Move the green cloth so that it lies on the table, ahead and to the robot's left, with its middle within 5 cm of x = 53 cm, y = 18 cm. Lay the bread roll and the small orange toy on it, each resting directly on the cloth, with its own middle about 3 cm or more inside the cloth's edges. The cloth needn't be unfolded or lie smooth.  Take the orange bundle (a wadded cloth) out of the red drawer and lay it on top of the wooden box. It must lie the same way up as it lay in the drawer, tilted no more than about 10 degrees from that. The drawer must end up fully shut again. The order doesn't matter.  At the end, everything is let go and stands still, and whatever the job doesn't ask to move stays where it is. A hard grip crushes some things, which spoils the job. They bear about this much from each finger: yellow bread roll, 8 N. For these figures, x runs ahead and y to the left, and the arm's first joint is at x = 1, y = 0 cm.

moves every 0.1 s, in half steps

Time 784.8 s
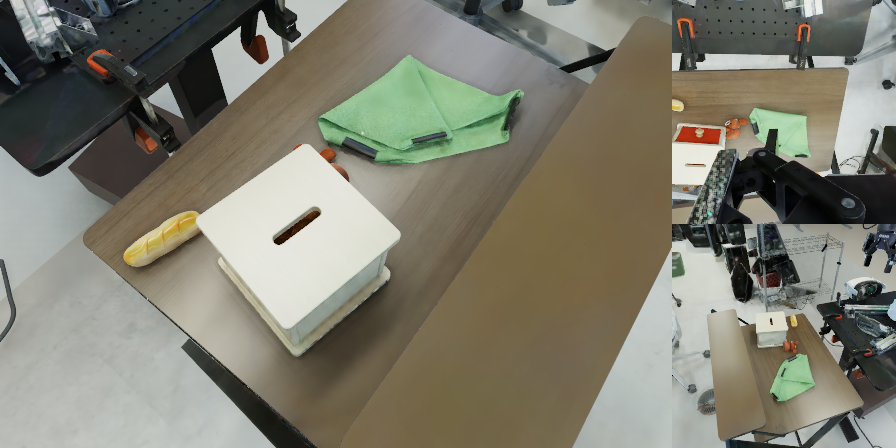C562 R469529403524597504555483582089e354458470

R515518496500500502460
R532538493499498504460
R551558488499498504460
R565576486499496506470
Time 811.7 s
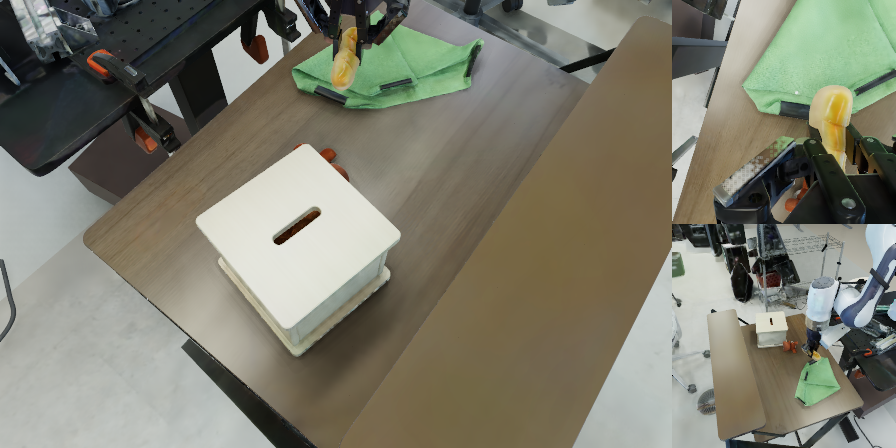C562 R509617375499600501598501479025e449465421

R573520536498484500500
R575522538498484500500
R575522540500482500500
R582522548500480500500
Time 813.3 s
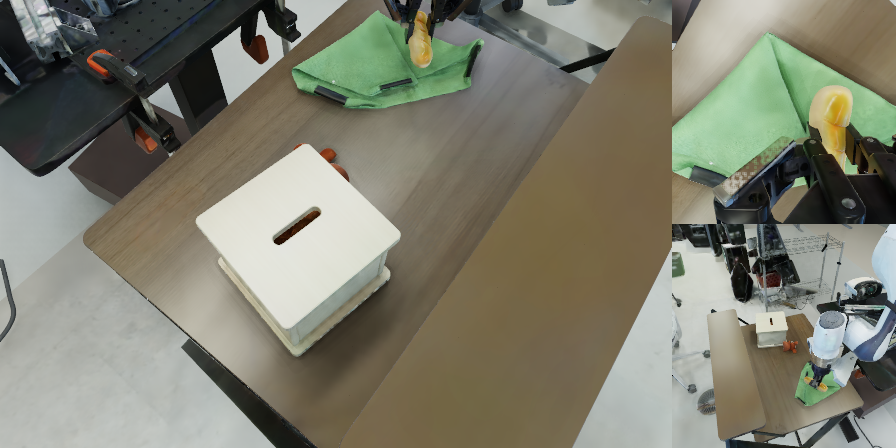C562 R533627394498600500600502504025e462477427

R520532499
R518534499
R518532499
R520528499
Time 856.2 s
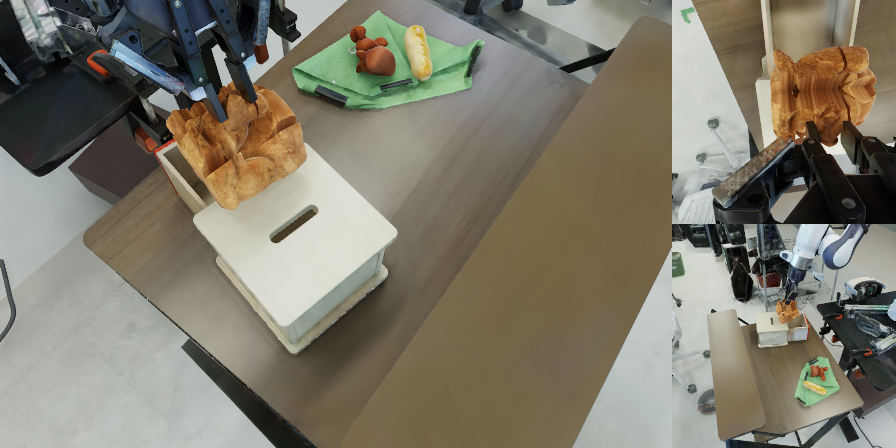C562 R482581322520595478576500566027e410451406

R544520442485498490490
R536526455493500495490
R542530454495500495490
R540528454497500495490
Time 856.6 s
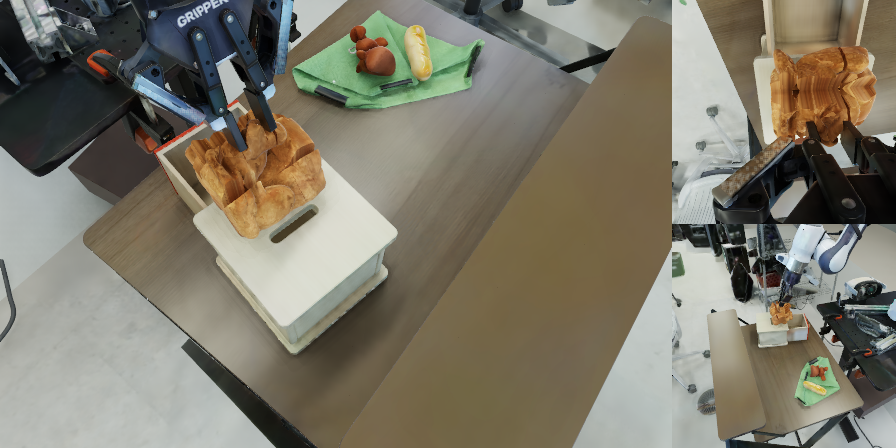C562 R486584317522594475575500566027e412454401

R533522459497500495490
R531520460
R528518464
R525516468
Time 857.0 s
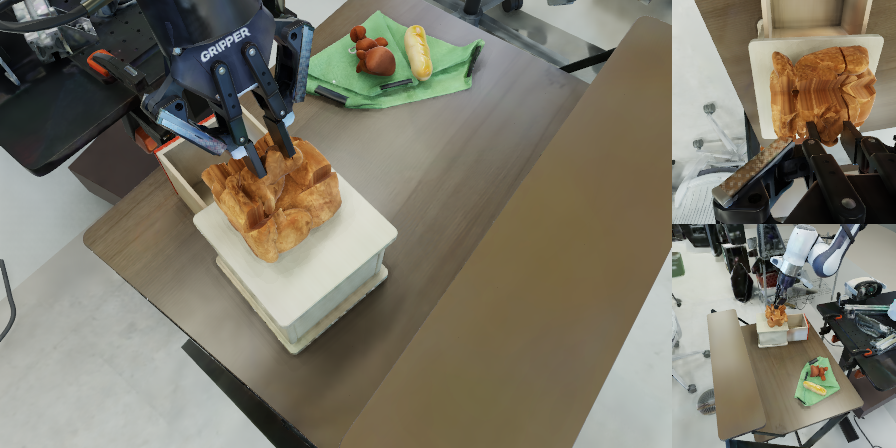C562 R490587313523594475575499566027e414458396

R521516473
R518522479
R515526482
R513530484
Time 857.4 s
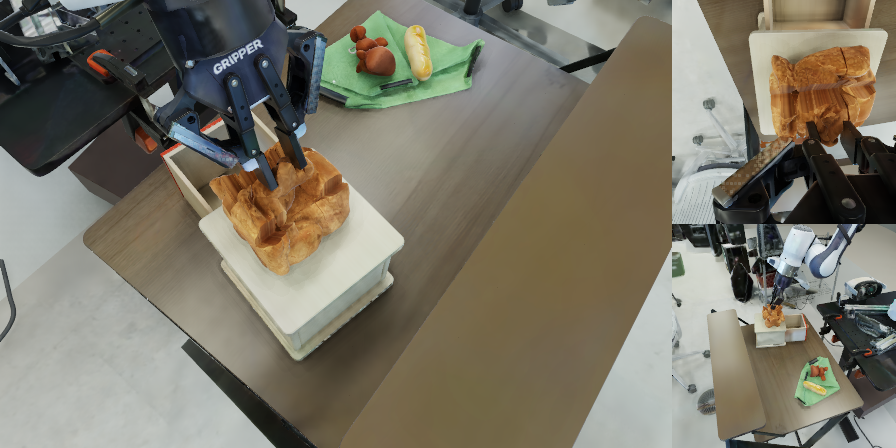C562 R492587310524594474575500566027e416459394

R513532484
R508534487
R506532491
R503532496
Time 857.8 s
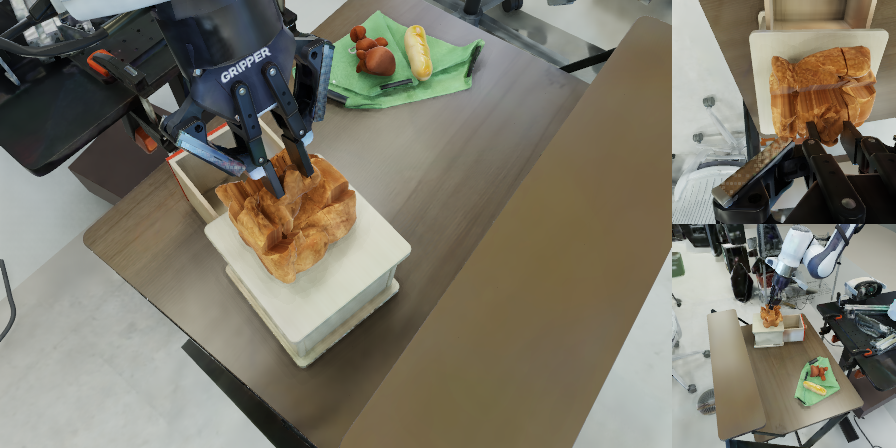C562 R494587308524593473575500566027e417460393

R500532498500500502517
R500532500500500502517
R500532500500500500517
R500524498500500500510
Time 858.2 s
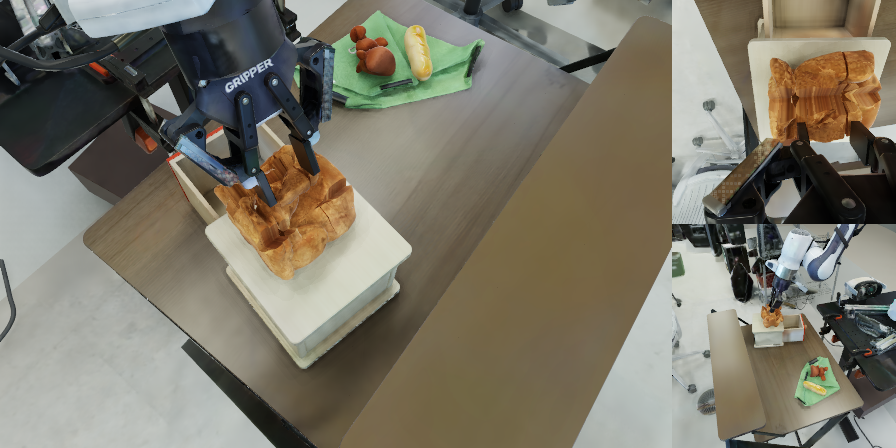C562 R493590309523594474575500566043e418461393

R503510492
R501502494
R501502496
hold
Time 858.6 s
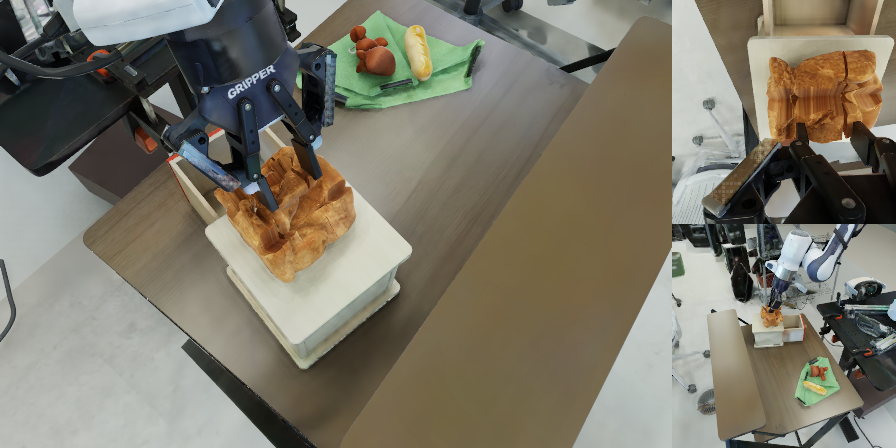C562 R494591308523594473575500566044e418462392

hold
hold
hold
hold
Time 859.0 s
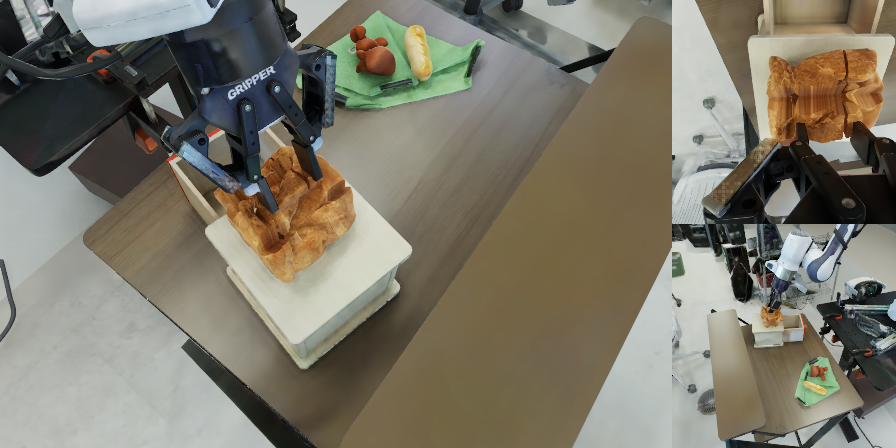C562 R494591308523593473575500566044e418462392

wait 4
R500480502
R498456502
R480450525
R460446550
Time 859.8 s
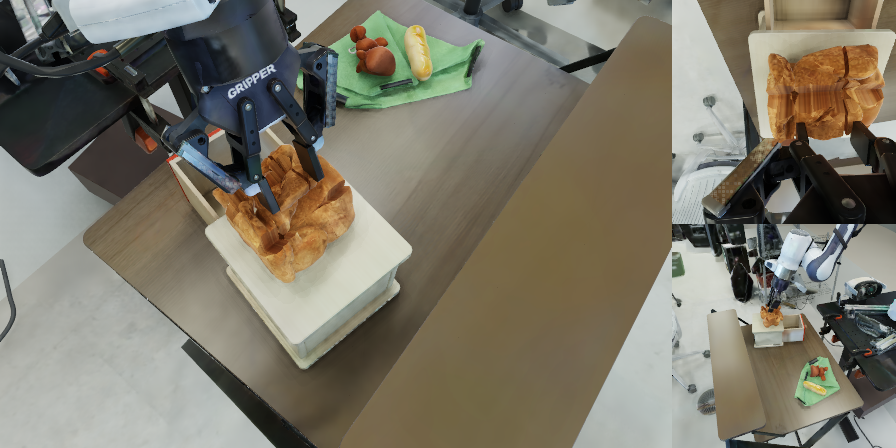C562 R494590307524593472575500566044e418462392

R457450554
R442460572
R434468583
R424476593
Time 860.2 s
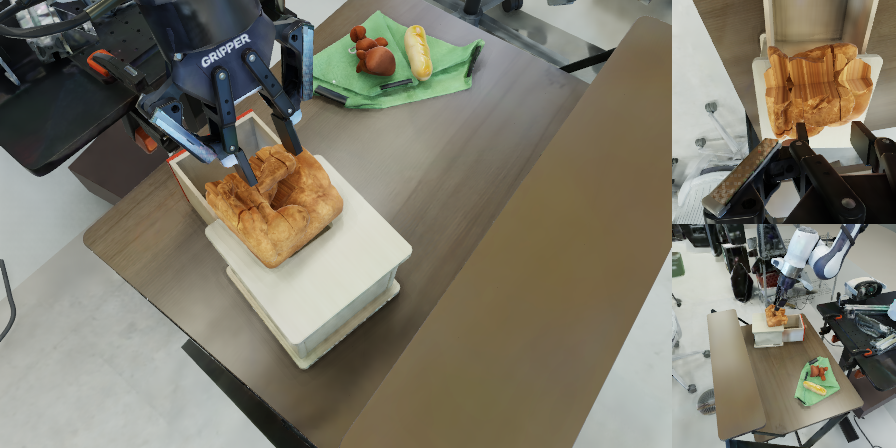C562 R490588313523594473576500565044e416458396

R437476579
R435482579500498502511
R432488580500498502511
R428494586500498502508
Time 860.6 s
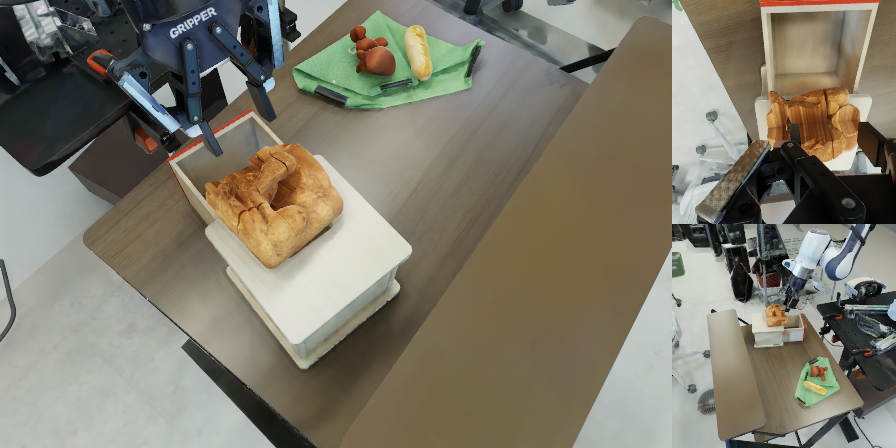C562 R481591324523594475576499565055e413454401

R440490569
R438496569499498504500
R438500569499500504500
R431510574499500506500
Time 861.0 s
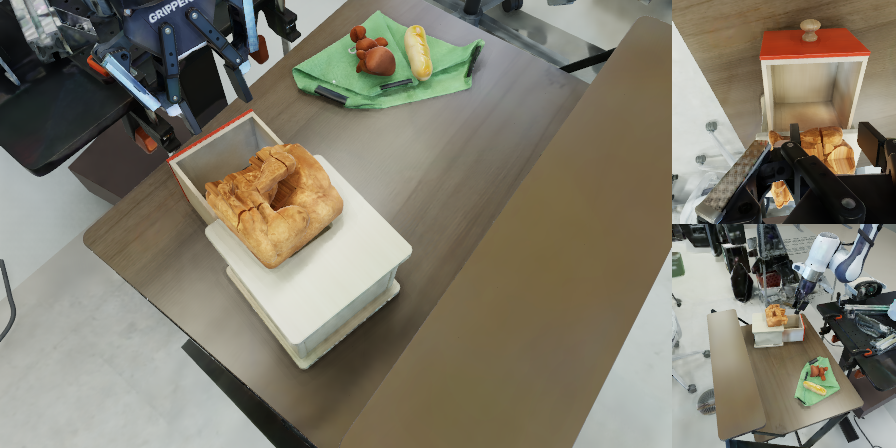C562 R476594331523594476576498564055e412453403

R442502560
R446506560499500506500
R454506557
R455510556499502504500
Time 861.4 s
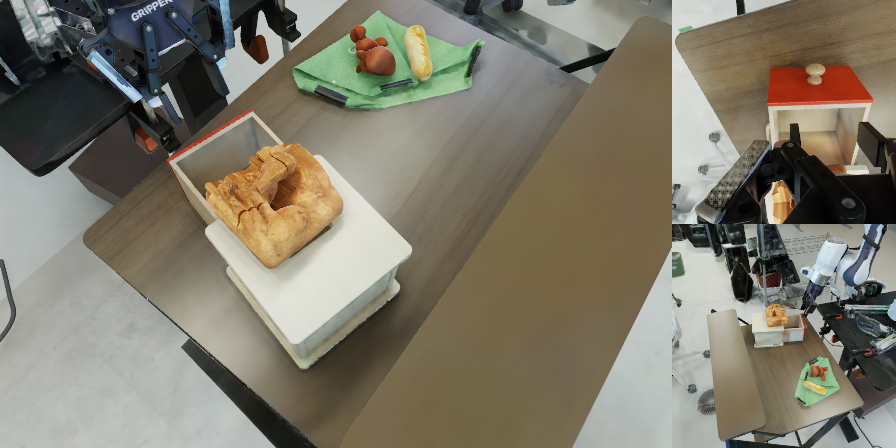C562 R467601340520595477577499564055e413452404

R459508552
R471500542500502502500
R481502529
R491504519
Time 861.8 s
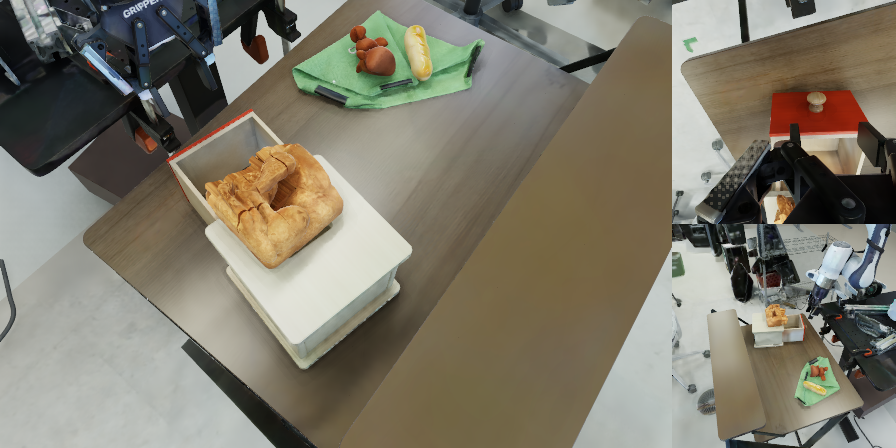C562 R463604344518596478577500564055e415453405

R494506513
R496508510
R498510510
R499508508
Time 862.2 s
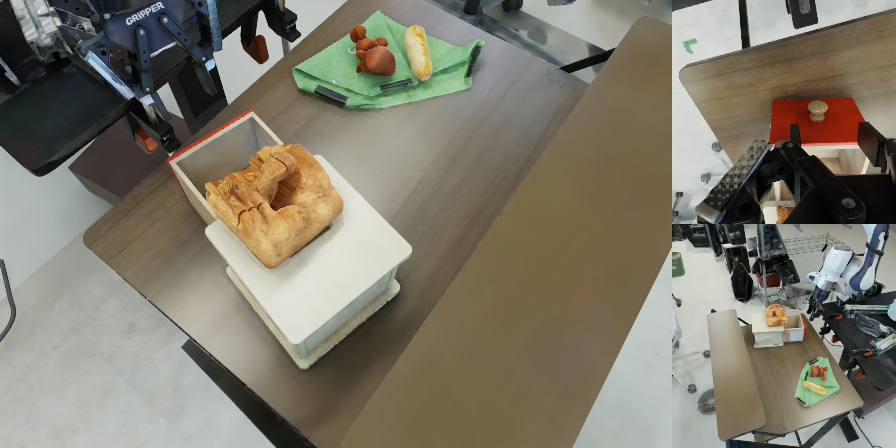C562 R462607345518596478577500564055e418454404

R499508506
R501504504
hold
R502492500
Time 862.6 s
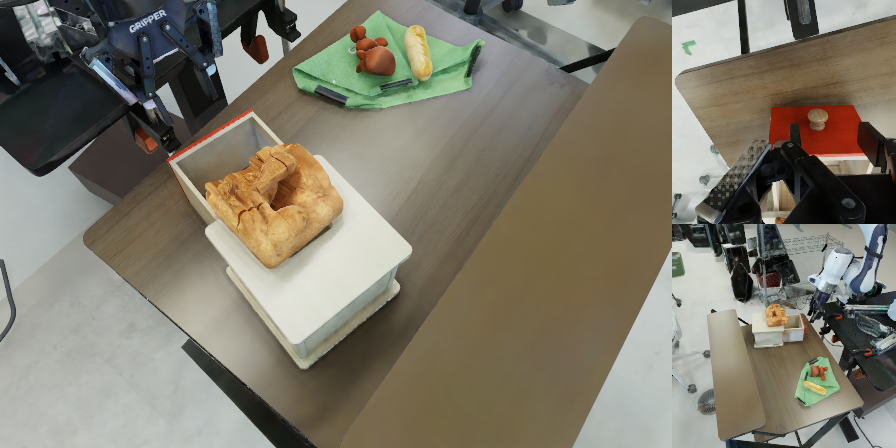C562 R462610346518596478577500564055e420456402

R504488499
R505486497
R502486498
R502488500
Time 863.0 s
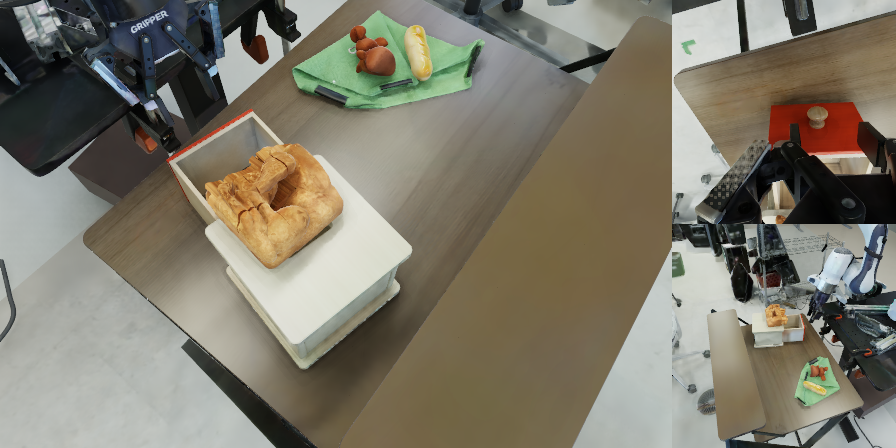C562 R463610346518596478578500563055e420456402

R500488502
R498490502
R497492504
R495496505
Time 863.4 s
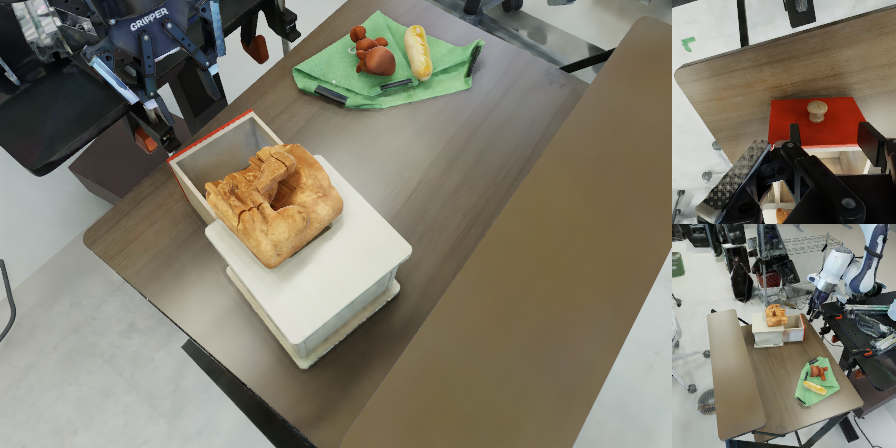C562 R463609345519595477578500563055e420455403

R495498507
R494500509
R495500505
R497500504
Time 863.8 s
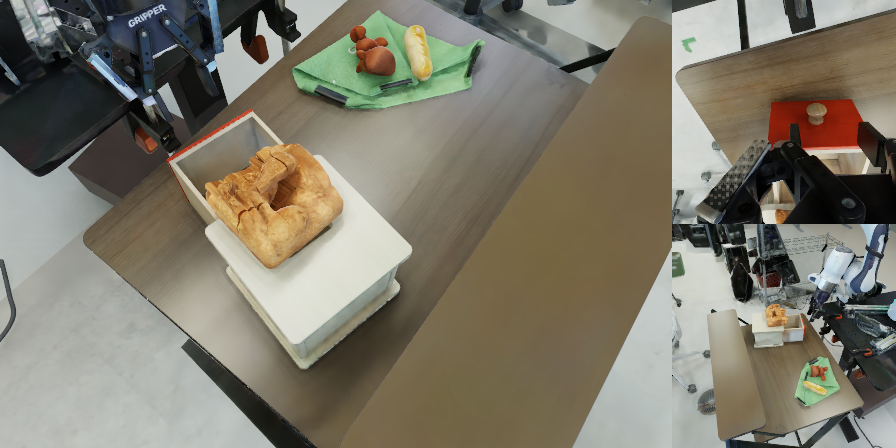C562 R463608346519595477577500564055e420455403

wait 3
R503526494
R506546489
R508550489
R513560484498500498500
